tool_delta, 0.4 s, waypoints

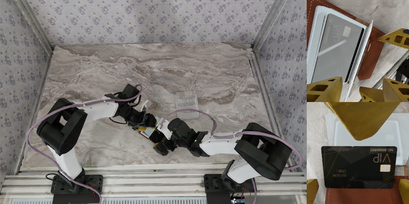R 35 943 362, -55 74 39, 58 0 82, 92. L -19 912 393, 68 72 -17, 71 -70 -13, 42. Camera 970, -1 87 50, 100 1 0

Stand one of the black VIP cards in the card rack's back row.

R501501510499500500501 L500500500500500500499
